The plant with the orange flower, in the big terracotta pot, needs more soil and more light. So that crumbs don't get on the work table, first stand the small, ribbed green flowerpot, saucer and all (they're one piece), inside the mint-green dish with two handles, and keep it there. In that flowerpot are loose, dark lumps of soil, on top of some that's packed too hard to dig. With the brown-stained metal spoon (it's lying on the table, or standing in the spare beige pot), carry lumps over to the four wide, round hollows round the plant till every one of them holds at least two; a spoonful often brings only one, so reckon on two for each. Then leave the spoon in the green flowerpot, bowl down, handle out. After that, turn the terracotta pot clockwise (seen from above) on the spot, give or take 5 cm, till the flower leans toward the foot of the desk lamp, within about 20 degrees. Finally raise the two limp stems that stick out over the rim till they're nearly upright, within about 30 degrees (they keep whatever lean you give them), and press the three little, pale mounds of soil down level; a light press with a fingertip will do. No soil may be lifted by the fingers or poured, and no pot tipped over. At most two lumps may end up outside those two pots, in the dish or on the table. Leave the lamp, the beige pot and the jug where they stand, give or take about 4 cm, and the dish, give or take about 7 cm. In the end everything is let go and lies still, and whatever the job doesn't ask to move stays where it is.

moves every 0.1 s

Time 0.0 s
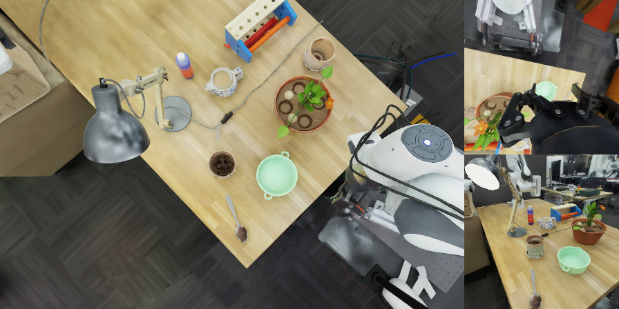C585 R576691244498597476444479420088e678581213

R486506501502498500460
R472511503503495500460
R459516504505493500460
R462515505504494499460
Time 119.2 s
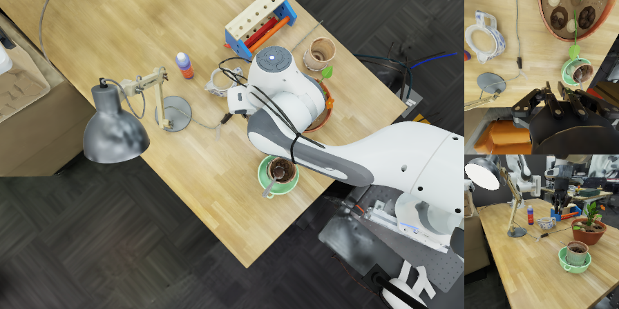C585 R517711293498598480576489436026e608603239

R499511552499496490500
R501512551499496490500
R504512551499496490500
R507513550500496490500
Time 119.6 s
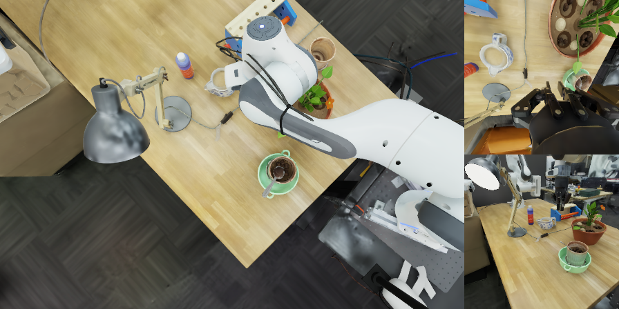C585 R519711308505598479576483437026e603612247

R509514549500496491500
R514516546500496491500
R518517543499496491500
R522517541499496490500
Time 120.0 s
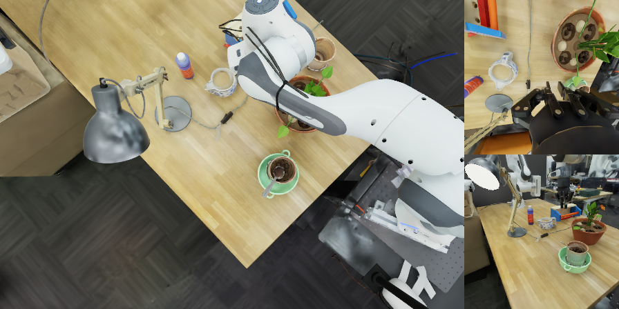C585 R524713322511597479576478438026e601620255

R525518538499496490500
R528518535499496491500
R527518530499496492500
R522516522499496493500
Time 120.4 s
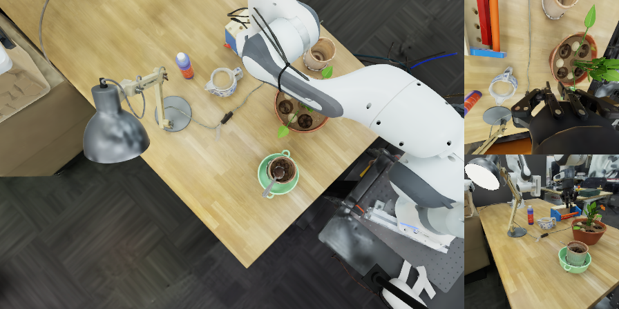C585 R533715333517596479575473440026e601626262

R517520513499497493500
R513522506500497493500
R511524502500497493500
R510524500500497494500
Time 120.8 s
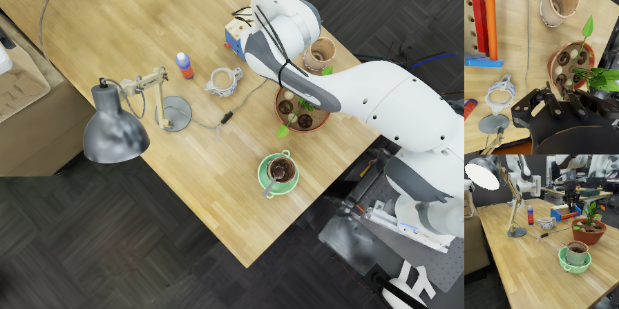C585 R537719336521595479575470440026e601628264

R509522500500497495500
R508519500500497495500
R508518501500497496500
R508518501500497496500
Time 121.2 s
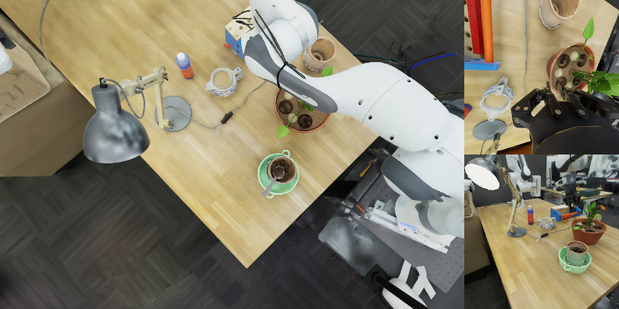C585 R539722337524595479575468441026e601630264

R508518501500498496500
R507517500500498496500
R506515500500498497500
R504513499500498497500
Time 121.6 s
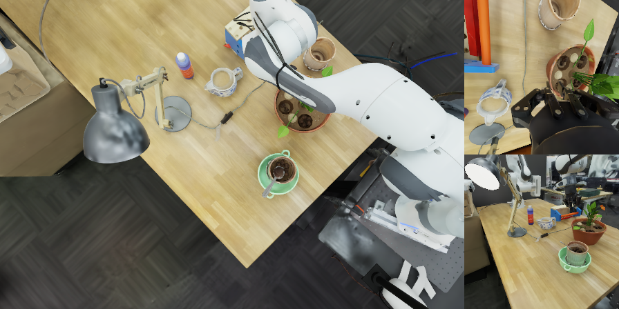C585 R540723337525594479574467442026e601631264

R503511499500498498500
R503511499
R503511499
R503510500
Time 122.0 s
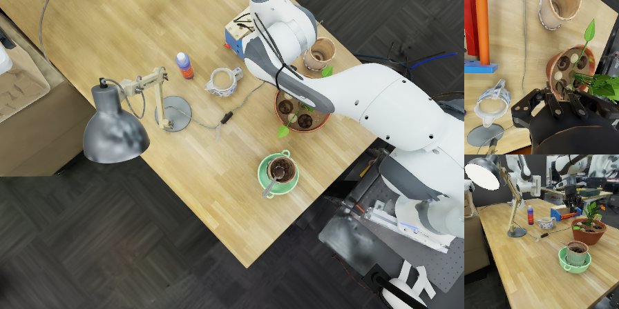C585 R541725337526594479575466442026e600631264

R502507500
R500504500
hold
R498499501
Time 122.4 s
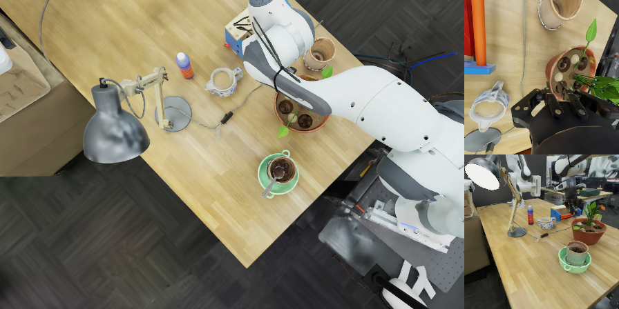C585 R542727336527594479575465443026e600632264

R498498501
R499498501
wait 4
R502509497
R505518495
R507524493
